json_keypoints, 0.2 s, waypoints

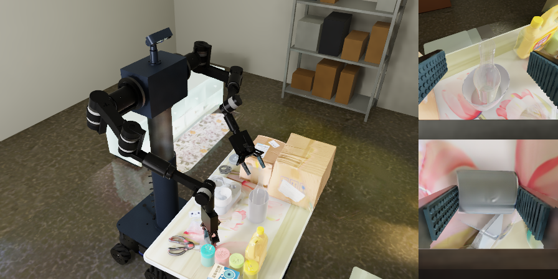R 562 -330 15, 2 0 -100, 88 -47 2, 59. L 632 -31 274, 73 -29 -62, -37 -93 -1, 83. Camera 1215 -1298 1400, -46 68 -56, 83 56 0
{"right": {"points": [560.1, -330.0, 134.8, 527.1, -311.7, 14.2, 597.1, -349.1, 15.5]}, "left": {"points": [544.6, 3.3, 348.4, 613.2, -79.0, 273.8, 651.3, 16.6, 274.3]}}

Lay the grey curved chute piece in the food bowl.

{"right": {"points": [558.8, -328.5, 154.8, 528.2, -311.2, 34.2, 593.7, -346.3, 35.4]}, "left": {"points": [544.9, 3.6, 348.5, 612.8, -79.8, 273.9, 651.9, 17.1, 274.4]}}
